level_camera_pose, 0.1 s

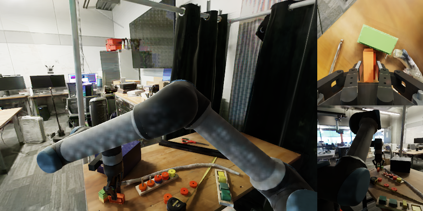R -190 509 538, -1 100 0, 20 0 98, 27. Camera 552, -1 25 97, 100 2 0
R452627384499600500520500598027

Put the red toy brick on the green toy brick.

R453628384500600500520500598000
